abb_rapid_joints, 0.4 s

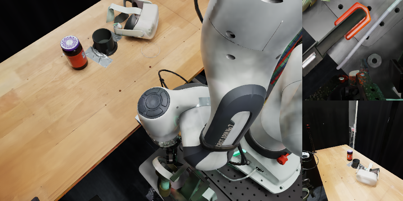R joints 30 3 19 -172 -7 165 5, 153 193 24, -13 -16 -98, -76 65 0, 31. Camera 44 380 770, 35 -29 -89, -65 -76 0
MoveAbsJ [29.7,3.3,19.1,-171.9,-6.7,164.6,5.3], vmax, fine, tool0;
g_MoveTo 31.3;

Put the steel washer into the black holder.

MoveAbsJ [31.3,5.3,14.9,-173.7,-15.7,171.0,11.1], vmax, fine, tool0;
g_MoveTo 30.9;
